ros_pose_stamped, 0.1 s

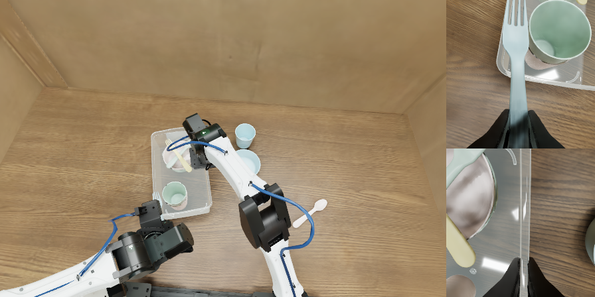R 414 27 102, 18 6 -98, 24 -97 -2, 7. L 181 127 141, 57 8 -82, 35 -93 15, 16. Camera 19 -40 924, 48 1 -88, 7 -100 2
right_pose: {position: {x: 0.4137, y: 0.0273, z: 0.1021}, orientation: {x: -0.988, y: -0.119, z: -0.096, w: 0.019}}
right_gripper: {position: 0.0068}
left_pose: {position: {x: 0.1809, y: 0.1269, z: 0.1406}, orientation: {x: 0.935, y: 0.191, z: 0.299, w: 0.017}}
left_gripper: {position: 0.0159}

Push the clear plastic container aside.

right_pose: {position: {x: 0.4085, y: 0.0518, z: 0.1070}, orientation: {x: -0.987, y: -0.117, z: -0.102, w: 0.029}}
right_gripper: {position: 0.0000}
left_pose: {position: {x: 0.1810, y: 0.1268, z: 0.1408}, orientation: {x: 0.935, y: 0.191, z: 0.299, w: 0.017}}
left_gripper: {position: 0.0000}
